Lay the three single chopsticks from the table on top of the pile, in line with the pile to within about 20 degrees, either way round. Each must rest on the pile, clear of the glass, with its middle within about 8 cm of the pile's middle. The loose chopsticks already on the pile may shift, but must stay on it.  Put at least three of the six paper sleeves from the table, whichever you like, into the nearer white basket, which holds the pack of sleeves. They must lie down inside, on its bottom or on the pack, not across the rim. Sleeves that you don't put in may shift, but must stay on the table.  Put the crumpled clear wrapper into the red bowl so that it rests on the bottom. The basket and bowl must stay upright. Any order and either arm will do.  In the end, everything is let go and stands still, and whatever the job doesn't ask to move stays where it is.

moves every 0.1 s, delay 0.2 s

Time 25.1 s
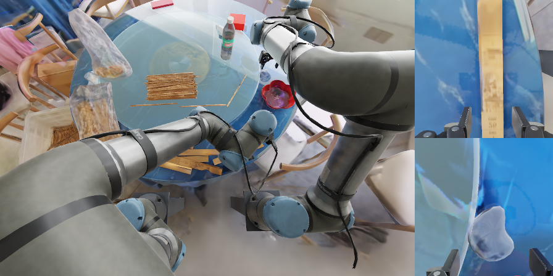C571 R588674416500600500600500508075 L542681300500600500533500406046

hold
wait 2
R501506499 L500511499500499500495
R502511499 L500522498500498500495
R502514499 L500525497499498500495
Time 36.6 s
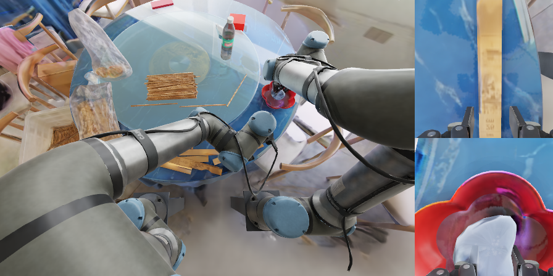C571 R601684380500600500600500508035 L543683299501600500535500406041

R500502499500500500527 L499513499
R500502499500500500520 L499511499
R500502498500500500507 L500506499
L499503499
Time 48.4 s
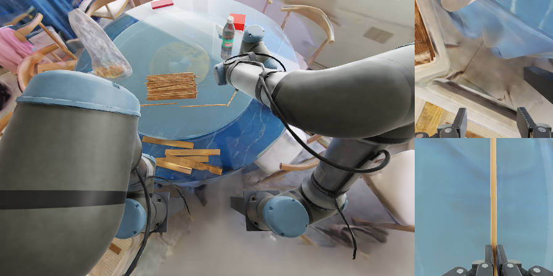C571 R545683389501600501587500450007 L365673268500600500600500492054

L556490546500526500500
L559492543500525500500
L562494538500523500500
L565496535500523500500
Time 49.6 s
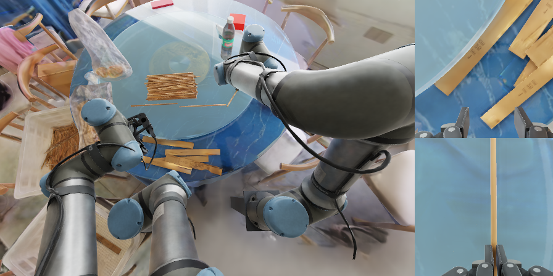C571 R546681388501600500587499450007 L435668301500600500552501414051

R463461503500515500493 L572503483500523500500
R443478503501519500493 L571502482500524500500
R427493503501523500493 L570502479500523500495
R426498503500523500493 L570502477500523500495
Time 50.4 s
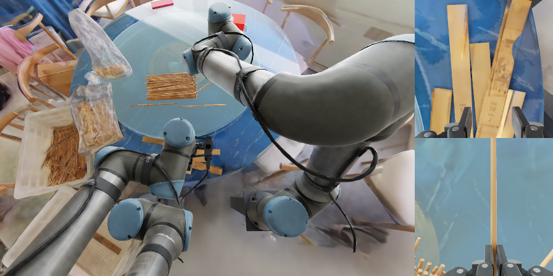C571 R510665390501600500558500419007 L488669288500600501494501400046

R426500503500523500493 L539527486499511500500
R425500503500523500493 L522530492499505500500
R426501503500523500493 L506521498
R426503503500523500493 L502509498
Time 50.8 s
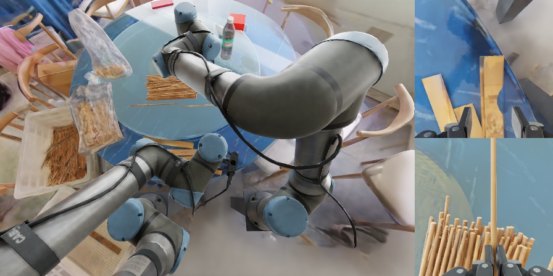C571 R482665391501600500532500405007 L507676281500600500474500404046

R444514502500516500493
R461524502500509500493
R483525501
R492519501
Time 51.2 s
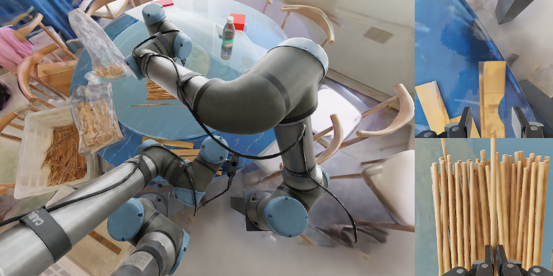C571 R458668392501600500508499400007 L507680281500600500474500404046

R500509500500500500515
R501505500500500500515
R500501500500500500515
R500501500500500500506
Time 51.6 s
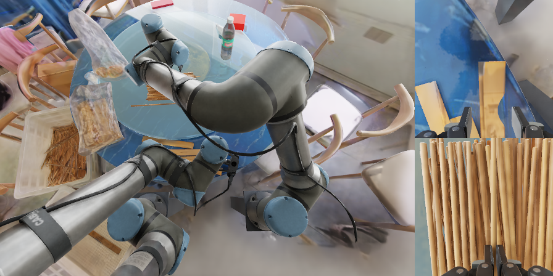C571 R455674392501600500506500400012 L507680281500600500474500404046

hold
hold
R501490500 L504513497
R502479500 L508525495
R517475490 L507529495
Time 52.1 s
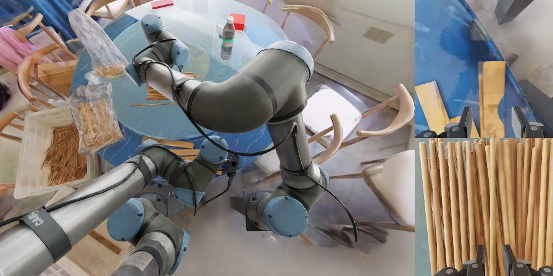C571 R455674392501600500506499400022 L508680280500600500474500403046

R532478480 L503522498
R551488468 L501511499
R557494464500501501500 L501505500
R562497462500502500506
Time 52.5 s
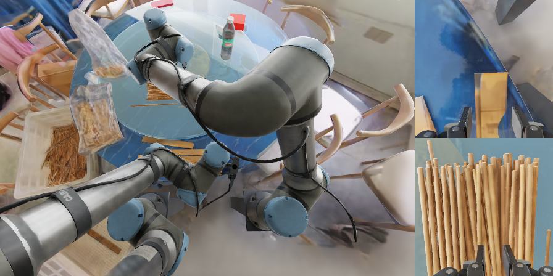C571 R463668387501600499506499400022 L509689279500600500474500403046

R560497462500501500506
R560499463501501500508
R559502463
R543511473
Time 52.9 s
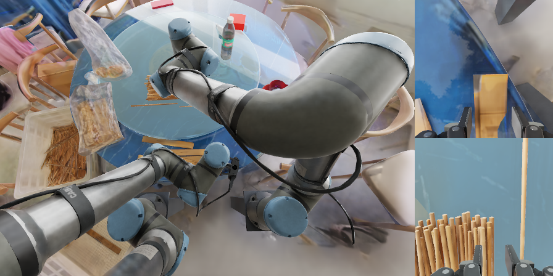C571 R485667373501600499505499400028 L510690279500600500474500403046

R527518483
R510515494
R505506498
hold
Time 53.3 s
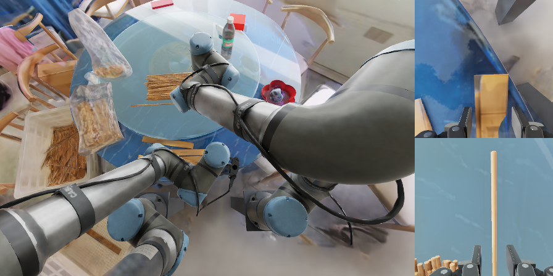C571 R499671364501600500504500400030 L510690279500600500474500403046

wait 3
L499500499
hold
L499501499
hold
L500501500
L500501500
L500502500
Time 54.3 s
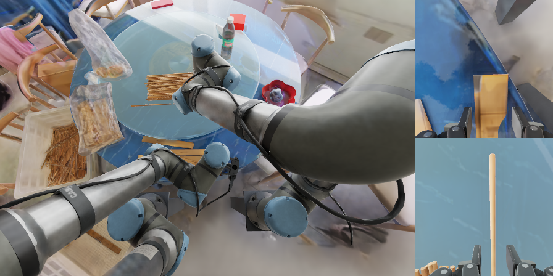C571 R500672363501600500504500400030 L510690279500600500474500404046

hold
hold
L499501499
hold
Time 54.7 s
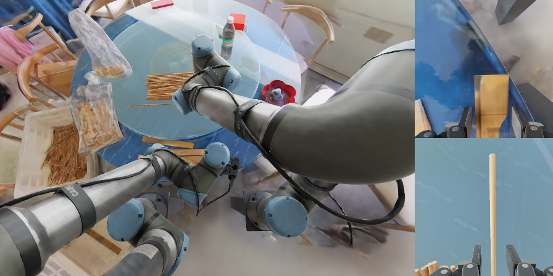C571 R500672363501600500504500400030 L510690279500600500474500404046

L500502500
hold
hold
L500500500
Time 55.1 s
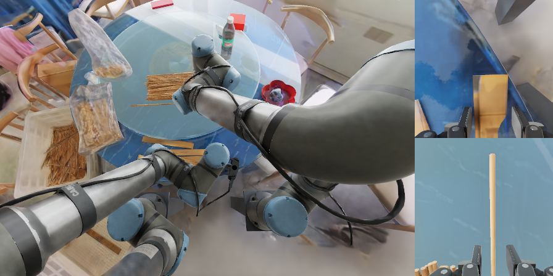C571 R500672363501600500504500400030 L509691279500600500474500404046

L500501500
hold
hold
L499501500
L499502499
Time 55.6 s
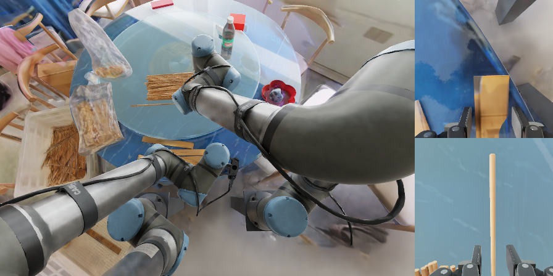C571 R500672363501600500504500400030 L510691279500600500474500404046

L500500500
hold
L500499500
hold
hold
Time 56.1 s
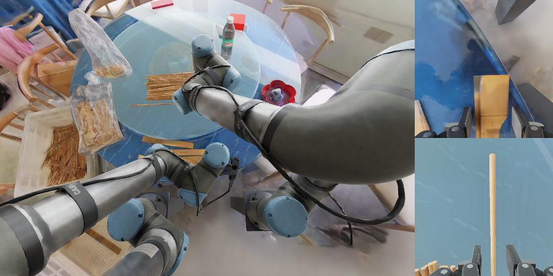C571 R500672363501600500504500400030 L510691279500600500474500403046

hold
hold
R500508499
R500517498
R501525497
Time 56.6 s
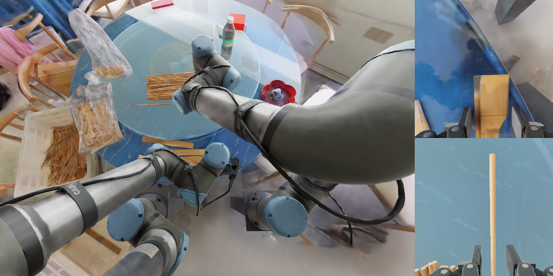C571 R500672363501600500504500400030 L510691279500600500474500403046

R500527498
R500521498
R500516499
R501508498
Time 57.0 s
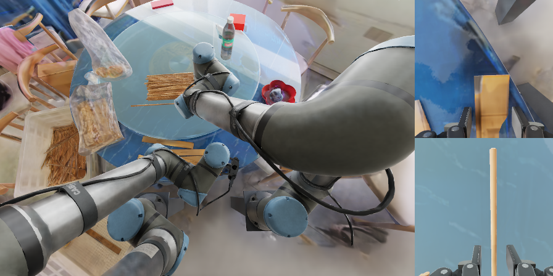C571 R500679363501600500504500400030 L510691279500600500474500403046

R501505499
R501503498499500500493
R500502499499500500493
R500502499499500500487
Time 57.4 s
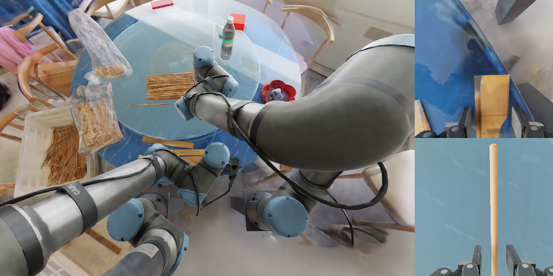C571 R500682363501600500504500400030 L510691279500600500474500403046

R500502499500500500493
R500501499500500500478
R500501499500500500483
R500500500500500500484
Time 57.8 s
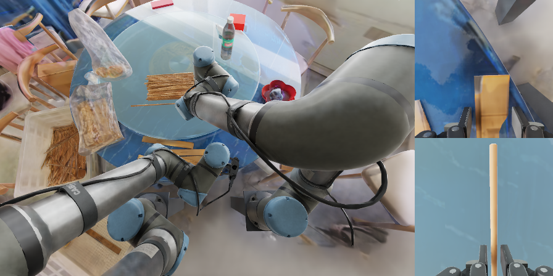C571 R500682363500600500504500400017 L510691279500600500474500403046

R499500500500500500493
R499500500500500500493
R499500500500500500493
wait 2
R500487500
R500474500
R495457503
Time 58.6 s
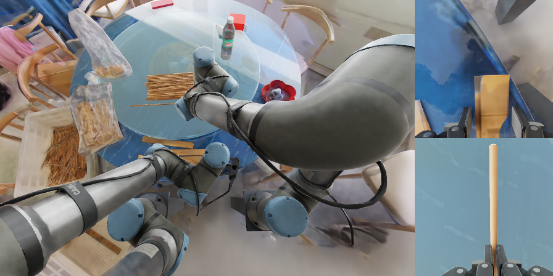C571 R500682363501600499504499400007 L510691279500600500474500403046

R489451506
R468463518
R450479527
R437495534500499500493
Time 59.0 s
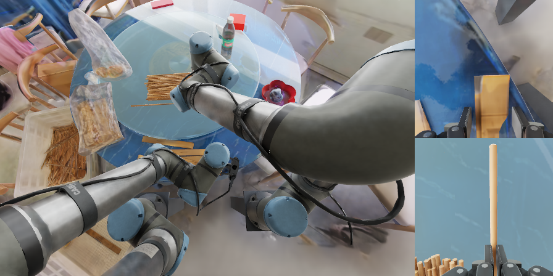C571 R497668365501600499504499400007 L510691279500600500474500403046

R436498534
R436503534
R436504534
R452515526
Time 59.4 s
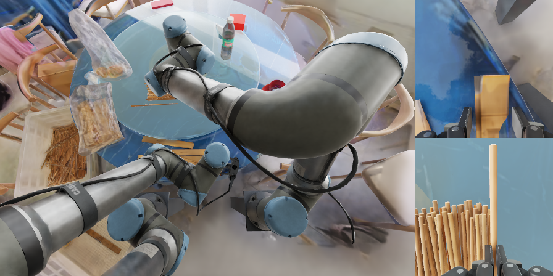C571 R475665377500600500505500400007 L510691279500600500474500403046

R466525518500499500493
R486526508
R493519503
R500509500500500500515
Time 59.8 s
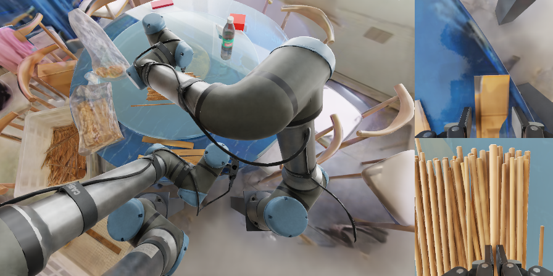C571 R458671386500600500505499400007 L510691279500600500474500403046

R502505499500500499515
R501501500500500499515
R501501500500500500505
hold
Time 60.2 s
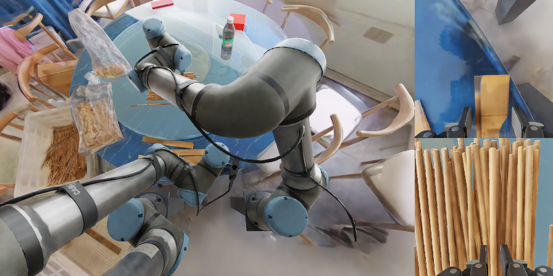C571 R457674386501600500506500400019 L510691279500600500474500403046

hold
hold
hold
hold
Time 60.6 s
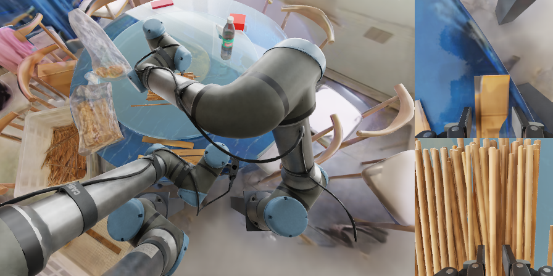C571 R457674386500600500506500400022 L510691279500600500474500403046

hold
R500490499
R500481499
R486477493
R472480486
R453488476
R446495472
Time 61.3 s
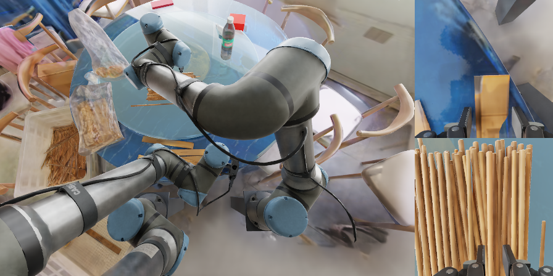C571 R455669385501600500506500400022 L510691279500600500474500403046

R440500469500500500506
R441502468500500499506
R443504469500500499508
R444507470
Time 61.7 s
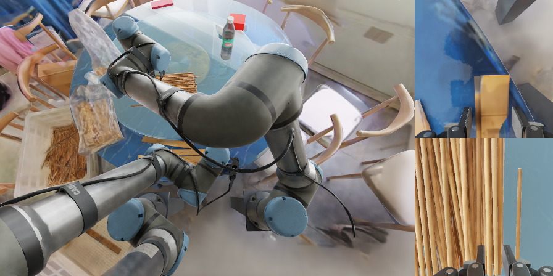C571 R436666375500600500506500400025 L510691279500600500474500404046

R461515479
R475521487
R491516496
R495509497
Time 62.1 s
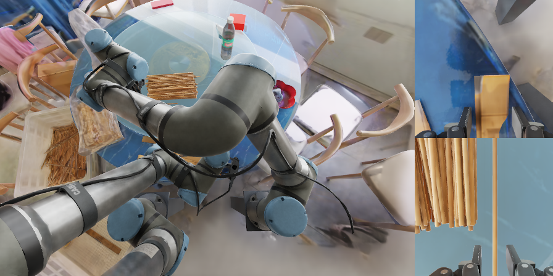C571 R418669365501600500506500400030 L510691279500600500474500404046

R499502499
hold
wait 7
R500509499
R500517498
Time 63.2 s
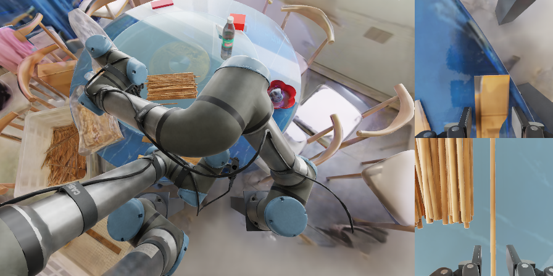C571 R417672365501600500506500400030 L510691279500600500474500404046

R500524498
R500524499
R500519500
R500514500
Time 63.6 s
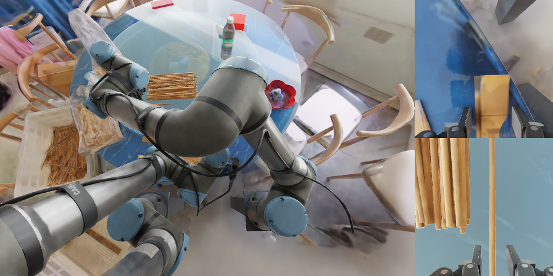C571 R417678364501600500506500400030 L510691279500600500474500404046

R500506500
R500503500
R500500500500500500493
R500500500500500500493
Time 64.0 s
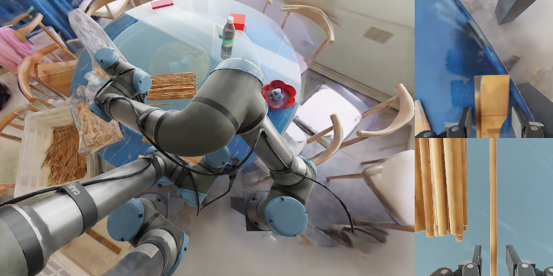C571 R417683364501600500506500400030 L510691279500600500474500404046

R500499500500500500487
R500499500500500500494
R500499500500500500478
R500499500500500500483
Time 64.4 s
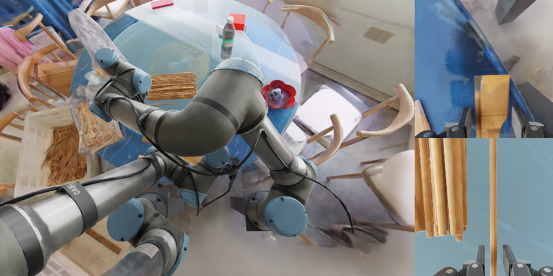C571 R417683364501600500506500400020 L510691279500600500474500404046

R500499500500500500484
R499499500500500501493
R499499500500500501493
R499499500500500501493
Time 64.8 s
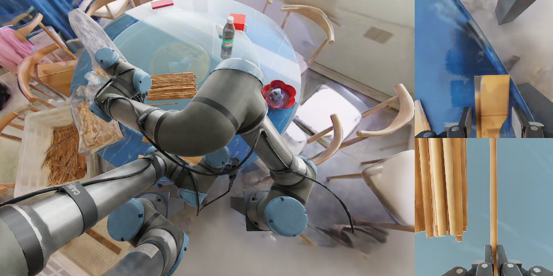C571 R417683364501600500506500400007 L510691279500600500474500404046

R501500501
hold
R501487500
R500474500
R503458504
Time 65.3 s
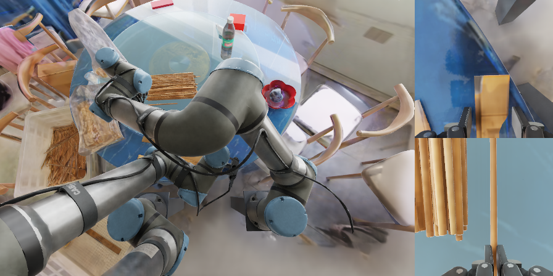C571 R417683364501600500506500400007 L510691279500600500474500404046

R506452509
R523463526
R536478540
R547495552
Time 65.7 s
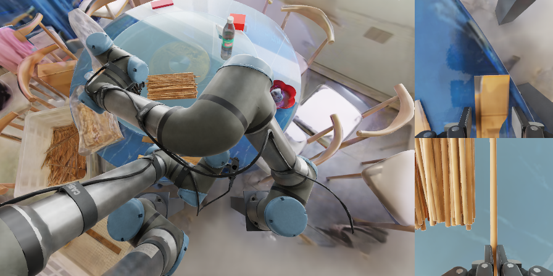C571 R419669366501600500506500400007 L510691279500600500474500404046

R547499553
R537514541
R526526528
R510527511
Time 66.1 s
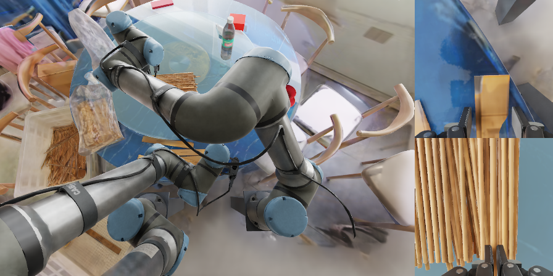C571 R435666384500600500506500400007 L510691279500600500474500404046

R505522505
R500512500500500499515
R500507500500500499515
R500503500500500499515
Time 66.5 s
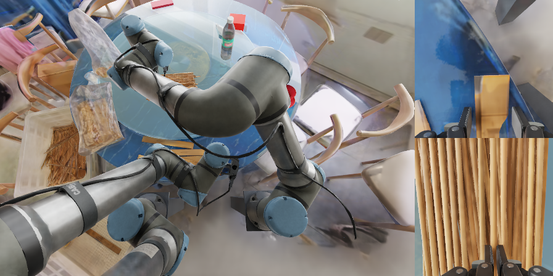C571 R439673388500600500506500400007 L510691279500600500474500404046

R500502500499500500506
R500502500
hold
hold
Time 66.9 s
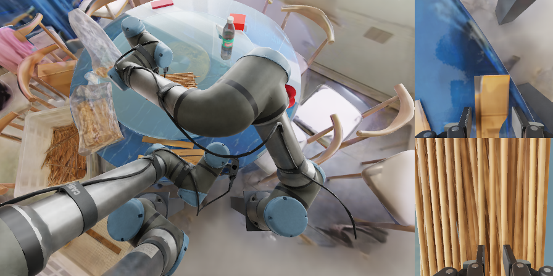C571 R439674388501600500506500400022 L510691279500600500474500404046

hold
R500487500 L500499500
R500473500 L500498500
R505456493500500500527 L500498500500500500495
R510448488501500501527 L500499500500500500495
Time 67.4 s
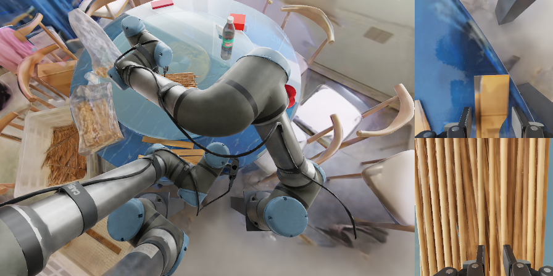C571 R439672388501600499506499400022 L510691279500600500474500404046

R518450477501500501540 L500500500500500500488
R523457471500500500537 L500500500500500500492
R524466469500500500539 L500500500500500500460
R521472473500500500527 L500500500500500500466
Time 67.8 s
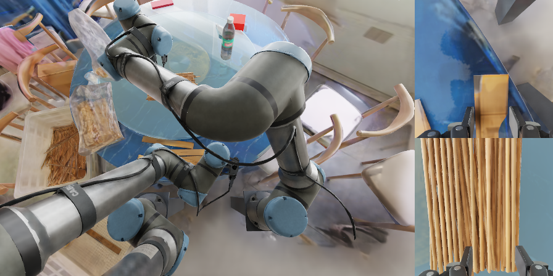C571 R444655383501600500506500400055 L510690279500600500474500404038

R512484484500500500515 L500500500500500500466
R504492494 L500500500500500500471
R500499499 L500494500500500500471
L500487500500500500471
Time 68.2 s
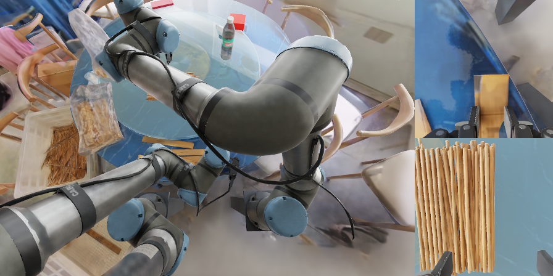C571 R450647375501600500506499400088 L510690279500600500474500404030

L500473500
L500463500
L500462500
L500468500
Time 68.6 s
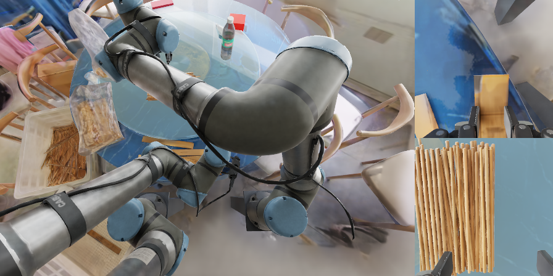C571 R450647375501600499506499400088 L509684279500600500474500404030

L499484500
L500493500
hold
hold
